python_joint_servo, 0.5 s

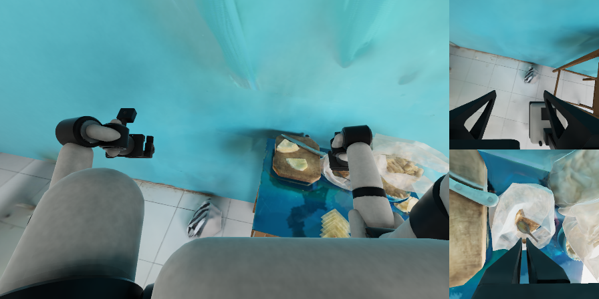R joints -3 15 12 -106 -3 88 -2, 509 -388 76, 27 -34 -90, -20 -94 29, 7. L joints 9 36 29 -133 64 86 19, 481 345 197, 58 1 -82, 1 -100 0, 89. Torso joints 671. Base. Camera 63 61 633, 70 0 -72, 1 -100 0
right.servo_j([-0.052, 0.262, 0.203, -1.850, -0.060, 1.533, -0.033])
right.gripper.move(0.007)
left.servo_j([0.152, 0.636, 0.503, -2.318, 1.110, 1.499, 0.339])
left.gripper.move(0.089)
torso.move(0.671)
base.move(0.000, 0.000, 0.000)

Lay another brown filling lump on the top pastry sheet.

right.servo_j([0.191, 0.513, 0.277, -2.173, 0.601, 1.560, 0.271])
right.gripper.move(0.006)
